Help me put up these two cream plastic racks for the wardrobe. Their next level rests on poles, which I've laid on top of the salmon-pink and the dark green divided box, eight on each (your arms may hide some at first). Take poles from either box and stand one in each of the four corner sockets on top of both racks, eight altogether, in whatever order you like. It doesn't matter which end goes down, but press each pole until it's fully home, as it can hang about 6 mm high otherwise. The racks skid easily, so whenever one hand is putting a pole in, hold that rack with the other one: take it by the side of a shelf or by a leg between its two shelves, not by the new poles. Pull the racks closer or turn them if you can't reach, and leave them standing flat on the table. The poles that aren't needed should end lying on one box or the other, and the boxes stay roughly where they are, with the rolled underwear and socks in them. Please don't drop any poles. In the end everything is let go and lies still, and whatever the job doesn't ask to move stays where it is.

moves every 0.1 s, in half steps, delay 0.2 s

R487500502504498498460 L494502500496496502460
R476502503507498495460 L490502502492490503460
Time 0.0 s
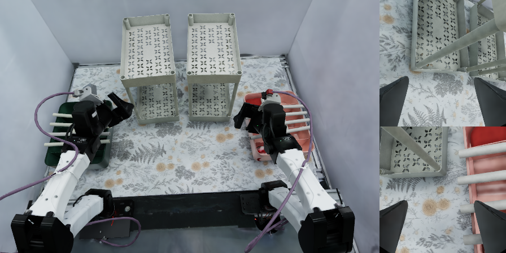C560 R551696373482551584595532501088 L432682376516538591585448507089

R444504507516496490460 L476504503482478508460
R420500516525496487484 L465498507474468512484
R393496526537498482489 L451494508463454515489
R379488539548504481500 L437500506453444518500
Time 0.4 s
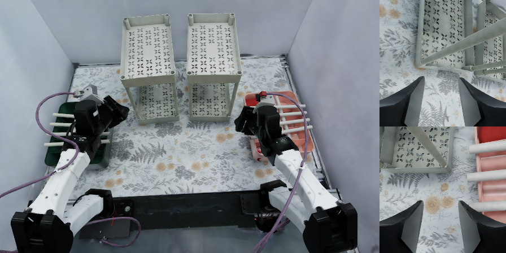C560 R542699371477550583596528509037 L430684376509546588586451516038

R370484546557508480500 L426512500444438515500
R370476552564512484500 L420522492439436513500
R371460555570516489500 L421526484435438508500
R368444555573516495500 L422524480434440503500
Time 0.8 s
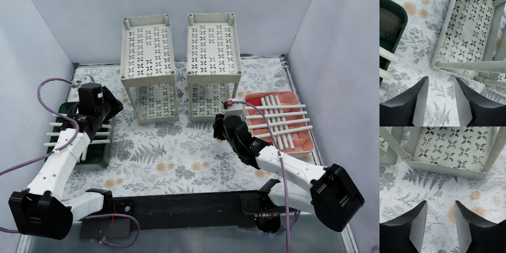C560 R518707372475542587597510522035 L423683380486565575581464546035

R369430553572514509500 L420522476435442496500
R368414555568510522500 L421522472434442491500
R387410548559506530500 L428520467435446483500
R405414540550504530500 L437520466436450479500
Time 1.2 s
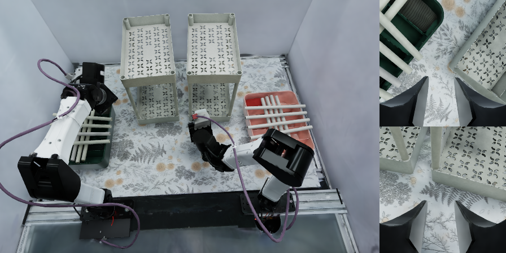C560 R495711377476518595597494525035 L411686383470585543562483577035

R431424531537504527500 L445520466447448467500
R449434525529504522500 L454520465454444458500
R470446516520504517500 L462522464465444451500
R481456510514502512500 L471520470472444450500
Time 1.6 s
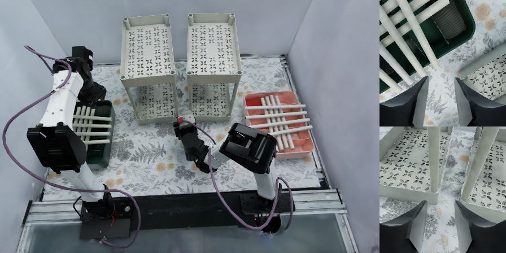C560 R486707381475502597597497525035 L402689384473595518541494591035

R488466505509502511500 L485534474480454453500
R489472504506502508500 L496544480486462459500
R489476504506502508500 L506542484489476470500
R489478504505502507500 L512540486490486478500
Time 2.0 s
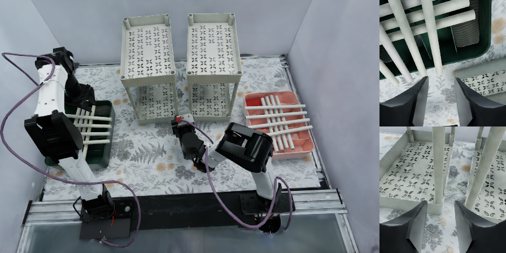C560 R485704382476498597597499524035 L395694383492600505515497599035

R489480504505502507500 L511528494493492486500
R493488502 L507518495495496490500
R497496500 L504512493495496493500
L502508491494496495500
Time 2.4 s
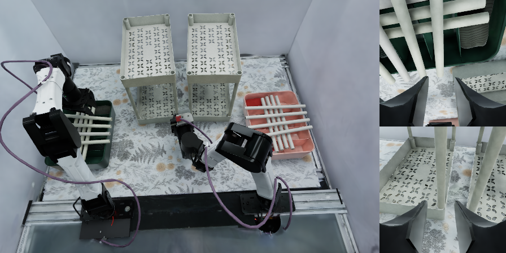C560 R483701383477495597597502523035 L396697382498600503512498599035

L501508490494496495500
L501508490494496495500
L501508490494496498500
L501506490
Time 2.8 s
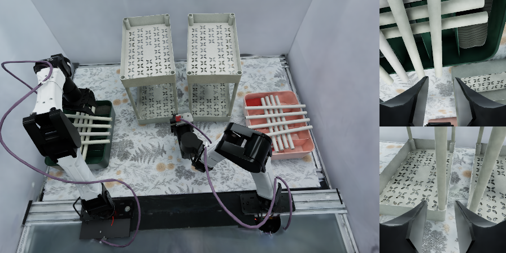C560 R483701383477495597597501523035 L396698383499600503511498599035

L504502493
L501500496
L503498497
L503498497
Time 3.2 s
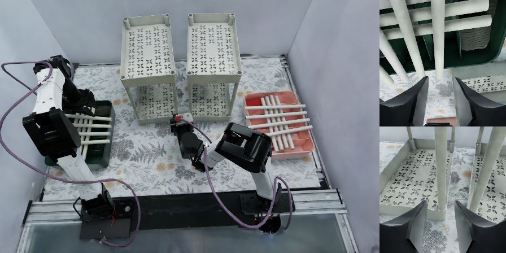C560 R483701383477495597597501523035 L396699382499600501509499600035

L503500497
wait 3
R497500513 L504510498500502500495
R493500526 L505522497500502500495
R489500549 L504542498
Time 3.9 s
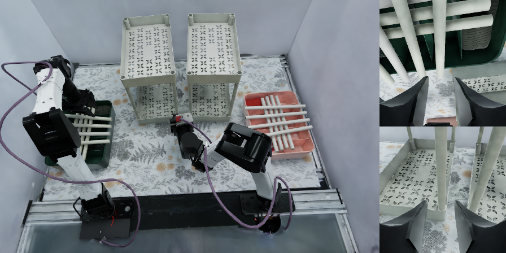C560 R483701383477495597597502523035 L396700381500600499509501600033

R488504566 L502552507
R491506572 L497546516511500502500
R490508563 L494534522513500503500
R489510546498494496500 L492526525515500505500
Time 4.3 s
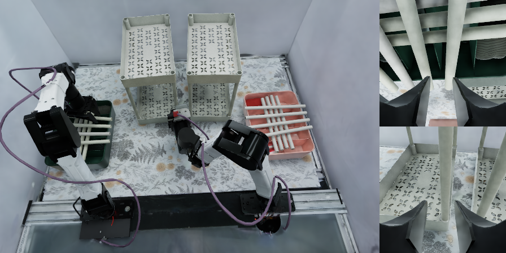C560 R481700390478493597598502522035 L397708378502600494509505599031

R490508536498494496500 L494536522510500504500
R495508524497496497500 L494534516507500504500
R500506516 L493528518509500505500
R501504508498498499465 L491518519509500505500
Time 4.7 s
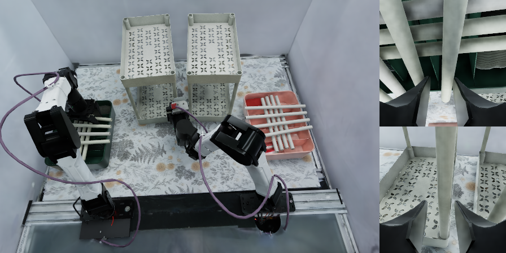C560 R479700396477494597597501523035 L397712379502600497509503600031

R502504507498498499465 L493510518507500504500
R502504507498498499479 L493502518507500504500
R500504506499498502487 L493500515506502502500
R500504506499498502487 L494500513506502502500
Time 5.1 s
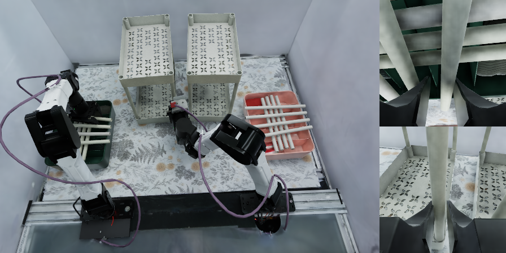C560 R479700397477494597597500523015 L397714379502600498509502600031

R500504506499498502486 L494500513506502502500
R500504506 L497496513506502502500
R502504504 L496492510
L498490506503500503470
L496492505502500501470
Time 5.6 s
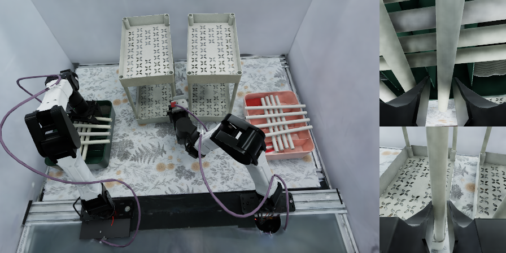C560 R479701397477494597597500523015 L397714380501600500509500600031

L496492505502500501481
L496492505502500501488
L498492506503500503488
L498490506503500503488
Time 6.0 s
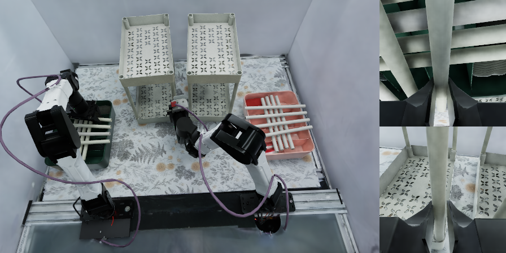C560 R479701397476494597597500524015 L397714380501600500509500600013

L496492507
L498492506
L497494503
hold
hold
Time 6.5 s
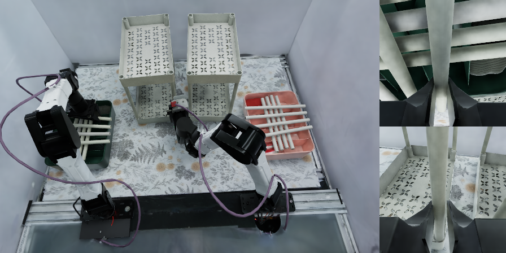C560 R479701397476494597597500524015 L396714381501600501509499600013

hold
R499502489499498502490 L498486499
R498504477499496502490 L500474500
R496504462499494502490 L505448497500502506490
R496504449497492500490 L509428489499504507490
R497504439498490499490 L518396476498518517490
R492504430497488497490 L523368464501530527490
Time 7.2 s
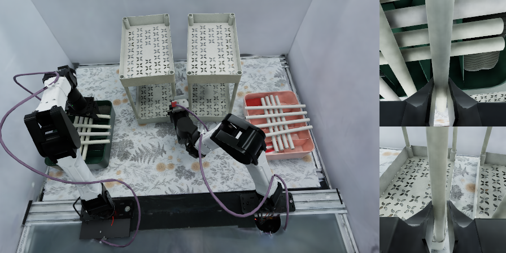C560 R480700397476494597597502524015 L396709383498600503509497600013

R488504426498488496490 L522348453505546536490
R489504427498488496490 L520338443506558542490
R489504427498490496490 L511344438509564545490
R492504427497490497490 L504356443509568548490
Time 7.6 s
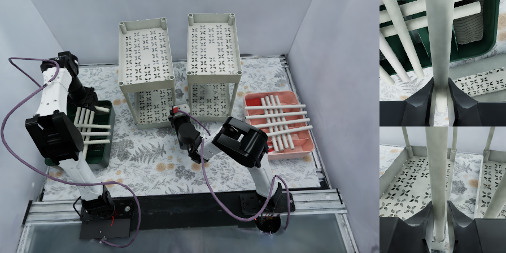C560 R479701388471494596596501529015 L401686381483598512530494595013

R493504428497490497490 L502366449511568549490
R496504428497490497490 L501366459515568550490
R495504429497490497490 L506368471522566548490
R496504431498490499490 L510368477528566548490
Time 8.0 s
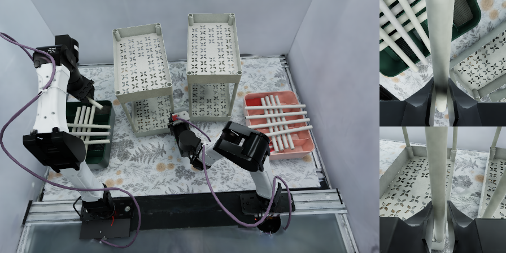C560 R478701381467494594594501533015 L403668377471592526556495583013

R495504429498490499490 L517372483533564544490
R498504429498490499490 L525372493539564544490
R496504428497490497490 L533376508547562541490
R498504429497490497490 L540378521552562537490
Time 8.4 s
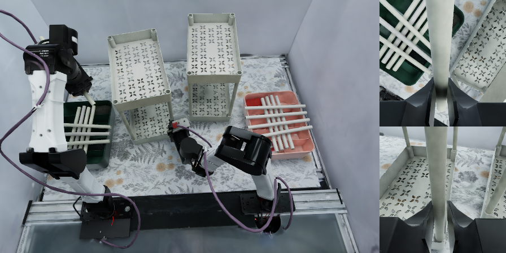C560 R477701374463494593593501537015 L408650373466581549580497560013

R497504436497492497490 L548386531559560533490
R500504445498492496490 L554398536562560530490
R501504459500494497490 L566412543564560524490
R503504469 L577414551569560518490
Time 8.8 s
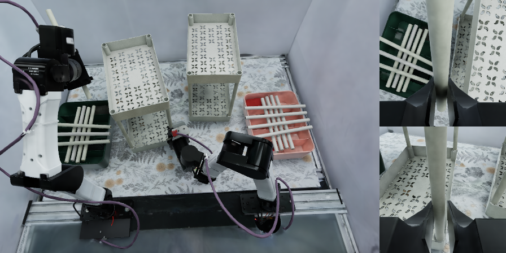C560 R476701366460494591591501541015 L416635372476560576595500531013

R505504476 L589422559576562510490
R504504477 L596426560580562506490
R504504477 L598432561579560500490
R504504480 L599426559581558496490
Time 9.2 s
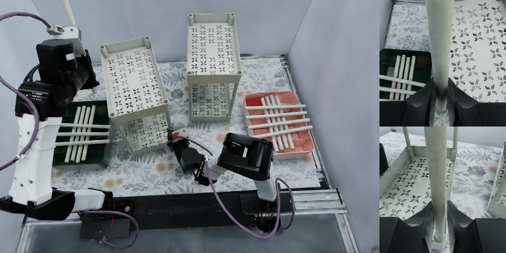C560 R476701365459494591591502541015 L424632375492542591600501508013

R505504485 L592424561575550493490
R503504487 L587426559567544492490
R503504487 L569424552556534493490
R503504487 L553428543545526494490
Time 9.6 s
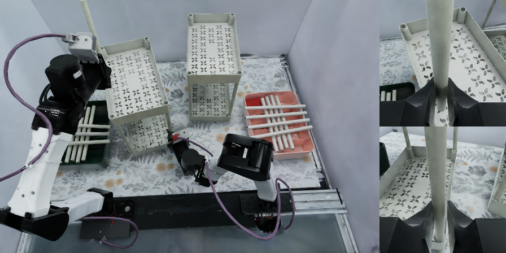C560 R476701364459494591591502542015 L435632383513519597599499487013

R505504488 L535440530534518498490
R502504491 L526456519525512498490
R502504491 L518466510520510501490
R502504491 L516468506518508500490
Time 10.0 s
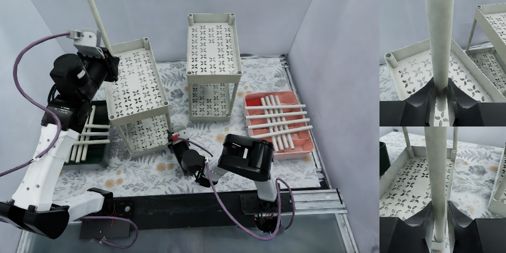C560 R476701364458494591591502542015 L440627387521507598598498479013

R502504491 L515474505516508500490
R504504493 L515476505514508502490
R504504495 L513480503513508500490
R504504495 L510484504510506501490
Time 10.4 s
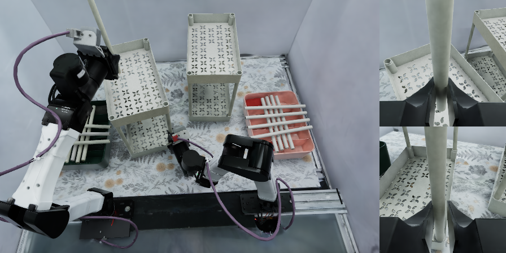C560 R476701363458494591591501542015 L441625388522504598598499478013

R503504497 L506488502507504501490
R503504497 L503490500
R503504497 L500496500
R503504497
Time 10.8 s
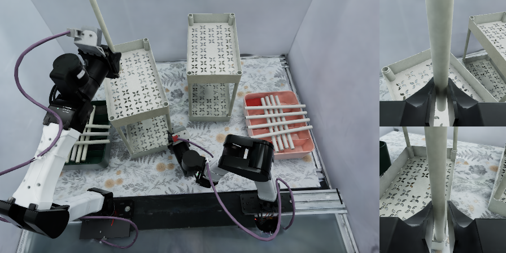C560 R476701363458494590591501542015 L442623388525499597597501475013

R503502497
hold
L497504500
hold
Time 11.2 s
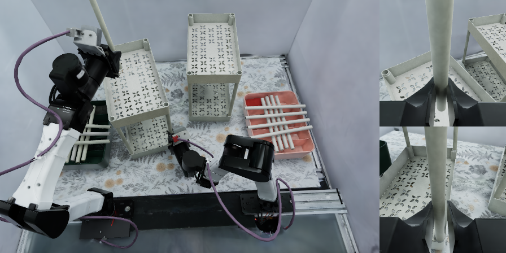C560 R476701362457494590590501543015 L442623388525499597597501475013

hold
hold
hold
hold
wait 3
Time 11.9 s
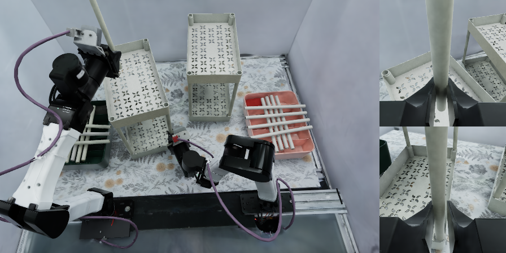C560 R476701362457494590590501543015 L442623388525499597597501475013

L505500510
L513498519498500499490
L526492546501498498490
L539478568505498497490
L552458595512498495490
L558442613518496494490
L549438630521494491490
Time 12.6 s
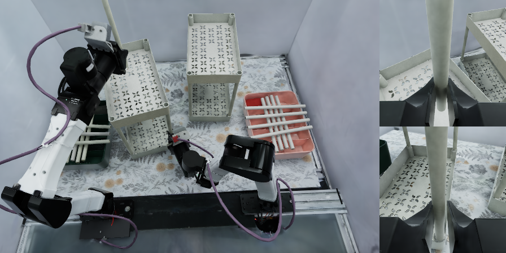C560 R476701362457494590590501543015 L448627398527504596596501473013

L540442637519494493490
L518456635517494493490
L504466627515496495490
L493484603511498496490
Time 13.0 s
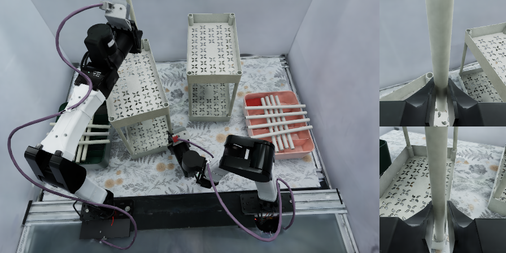C560 R476701362457494590590501543015 L457625420527500596596501473013

L482496585508496497490
L484502558505498497490
L493504542505500497490
L496498526505502497490
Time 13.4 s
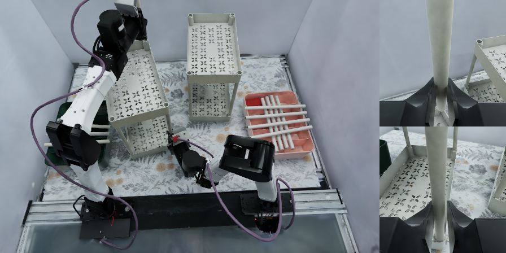C560 R476701362457494590590501543015 L456630435524502597597501476013

L493492518508500497490
L492480512510500495490
L491472508511500496490
L492476506508500497490
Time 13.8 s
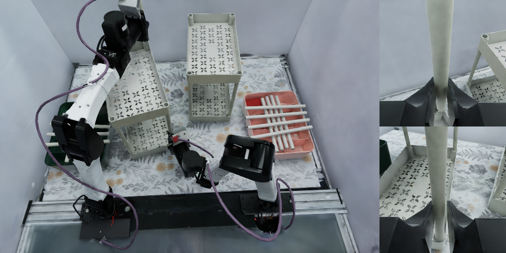C560 R476701362457494590590501543015 L457634438525504597597501475013

L492478506508500497490
L492480506508498497490
L492480506508498497490
L493482505507498498490
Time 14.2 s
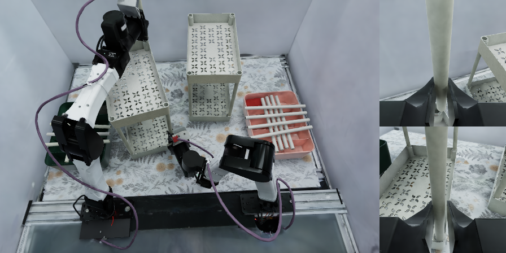C560 R476701362457494590590501543015 L456633438525503597597501475013

L496486505
L497492503
L499494502
L500492500
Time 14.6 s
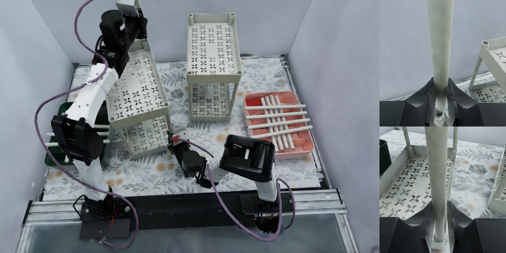C560 R476701362457494590590501543015 L456632439525500597597501475013

L498492499
L498492499
hold
hold
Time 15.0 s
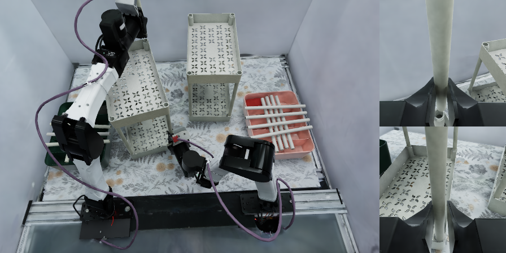C560 R476701362457494590590501543015 L456631439525499597597501475013

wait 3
L491508498497496500490
L484514497496492499490
L484524497496492499490
L487536497496492499490
L491544495497494500490
L494536492
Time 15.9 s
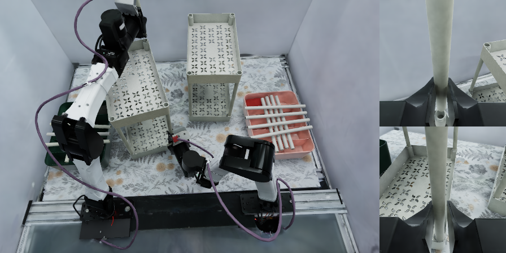C560 R476701362457494590590501543015 L455633440523501597597501477013

L495516490
L496504486507498498490
L496514489
L498524490
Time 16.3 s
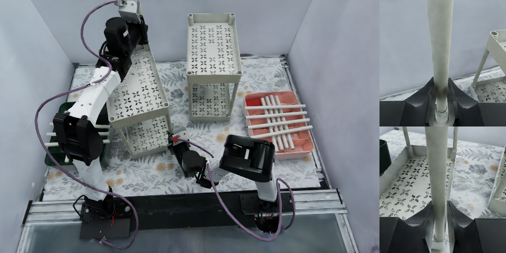C560 R476701362457494590590501543015 L454640440522502597597501478014

L499536492498500499490
L501548493
L501564496487500502490
L503578497480500504490
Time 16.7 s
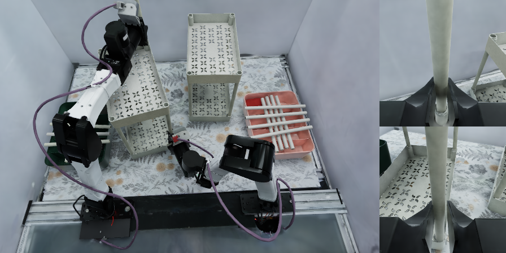C560 R476701362458494590590501543015 L454640440522497597597501478014

L501594496469500508490
L499608492460500510490
L501608493462500510490
L501600496467500508490
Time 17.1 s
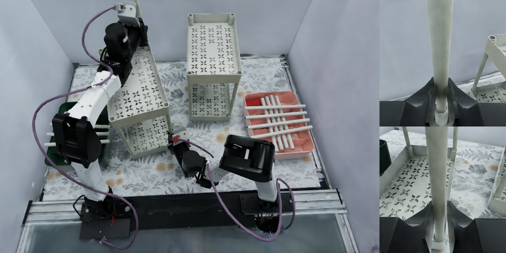C560 R476701362457494590590501543015 L454642439522500597597500478014

L502574494476500506490
L501558493483500504490
L501558493483500504490
R500502503 L501558493483500504490
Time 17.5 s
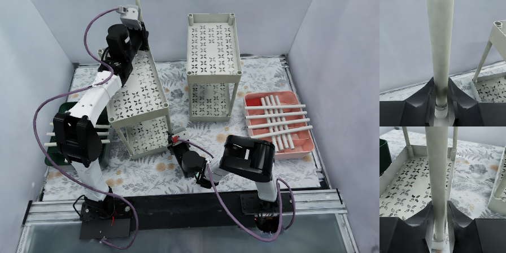C560 R476701362457495590590501543015 L454646439522504597598500478014

L501558493483500504490
L502558494483502504490
L502558494482502506490
L502556494482502506490
L501554496482500506490
L501554496482500506490
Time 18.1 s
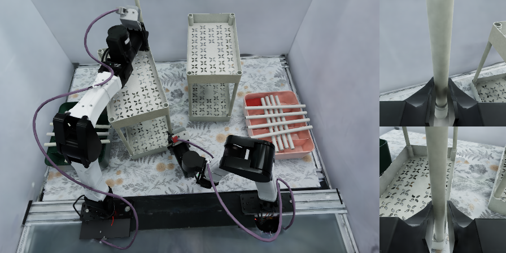C560 R476701362457495590590501543015 L454646439522503597598500478014

L498644487455500512490
L497734479429500518490
L490814454401500526490
L485894429372500532490
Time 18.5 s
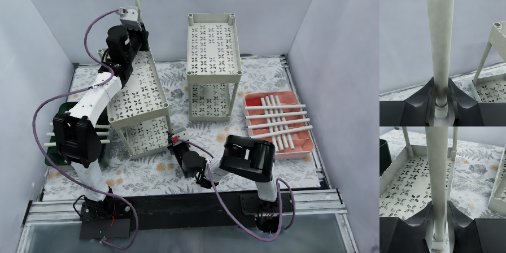C560 R476701362457495590590501543015 L454646439522501598598500478014

L483884425371500533490
L483876419369500532490
R500502503 L489784443398502526490
L496702470426502518490
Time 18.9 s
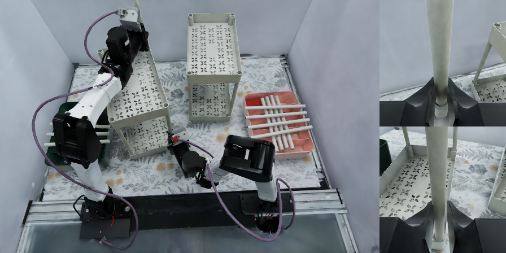C560 R476701362457495590590501543015 L454646439522502598598500478014

L499616483455502512490
L501540498483500504490
L501548498482500506490
L501550498480500504490
L501552498480500504490
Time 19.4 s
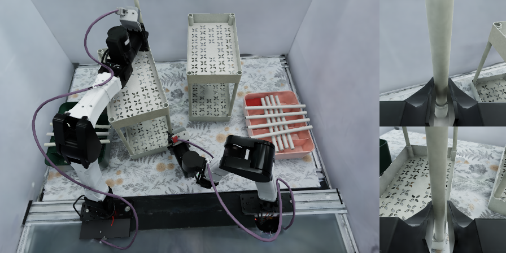C560 R476701362457495590590501543015 L454646439522502598598500478013

L501552498480500504490
L501552498480500504490
L501552498480500504490
L501552498480500504490
L501552498480500504490
L501646490453502512490
L499742480425502520490
L489826451397500527490
L482908423368500534490
L481898418366500535490
L481888412364500535490
L487796439394500528490
L495710469425500520490
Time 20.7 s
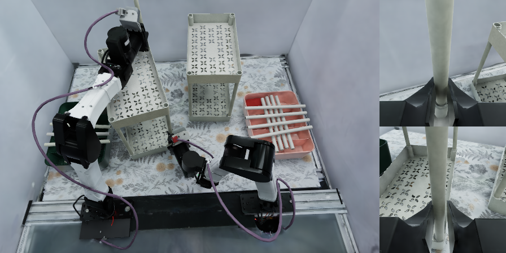C560 R476701362457495590590501543015 L454646439522502598598500478013

L499618480455502512490
L503540497483502504490
L503548497482502506490
L501552498480500504490
L501552498480500504490
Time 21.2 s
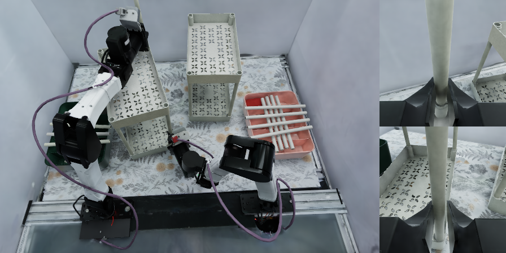C560 R476701362457495590590501543015 L454646439522502598598500478013

L501552498480500504490
L501552498480500504490
L501552498479500506490
R500502503 L501552498479500506490
L501552498479500506490
L503522500495502503490
L503490500508502499490
L503492500508500499522
L503496500506500500522
L501496498503500500520
L503472500510500498500
L503466500511500499500
